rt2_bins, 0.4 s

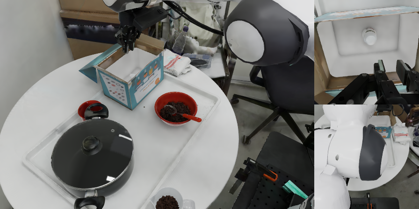R 748 -171 220, 11 6 -99, 6 100 6, 26. Camera 221 381 749, 39 -54 -74, -81 -58 0

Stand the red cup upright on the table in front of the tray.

0 136 158 131 144 142 50 181
